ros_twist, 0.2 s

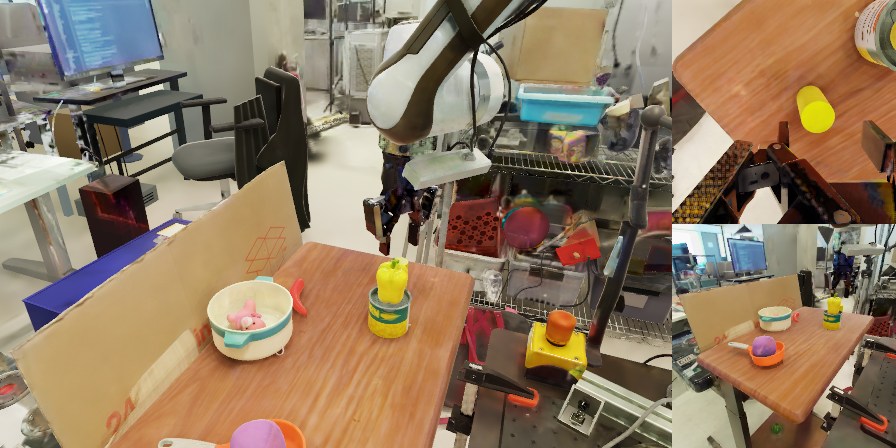R 518 -246 91, 1 0 -100, 54 84 1, 58. Camera 318 422 486, 38 -80 -46, -90 -43 0

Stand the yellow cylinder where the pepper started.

twist: {linear: {x: 0.006, y: -0.006, z: -0.041}, angular: {x: 0.00, y: 0.00, z: 0.00}}
gripper: {position: 0.058}
